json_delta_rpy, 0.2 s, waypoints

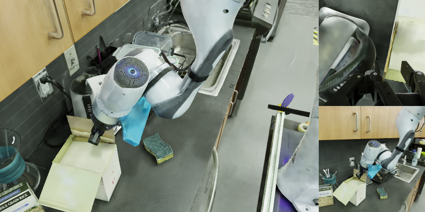R 604 113 195, 47 -13 -87, -10 97 -20, 40. Camera 241 528 801, 26 -67 -69, -93 -36 0

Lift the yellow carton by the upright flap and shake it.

{"arm": {"position": {"x": 8.6, "y": 3.6, "z": -8.1}, "rotation": {"roll": 0.4, "pitch": -0.9, "yaw": -0.3}, "grip": 0.45}}
